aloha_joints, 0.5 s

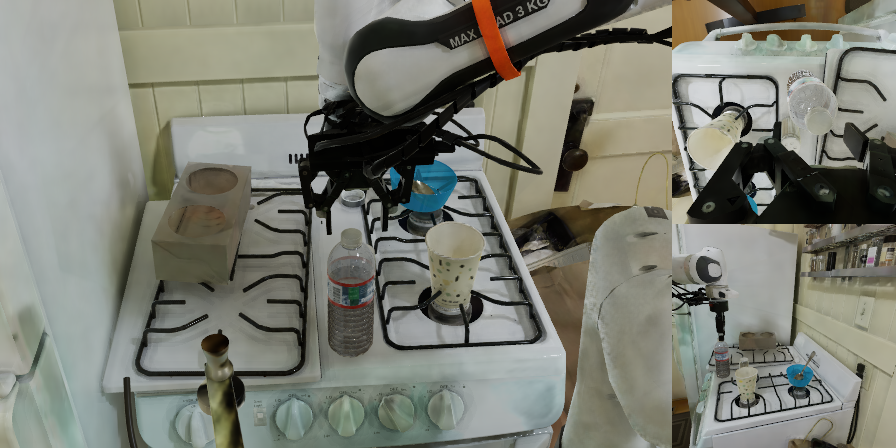R joints 67 -33 -36 -150 -24 121 58, 340 185 227, 1 -2 -100, 18 98 -2, 66. Camera -389 393 759, 80 -20 -57, -24 -97 0
[1.168, -0.569, -0.633, -2.626, -0.417, 2.119, 1.006, 0.76]

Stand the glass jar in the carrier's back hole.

[1.308, -0.190, -0.974, -2.471, -0.152, 2.288, 0.619, 0.75]
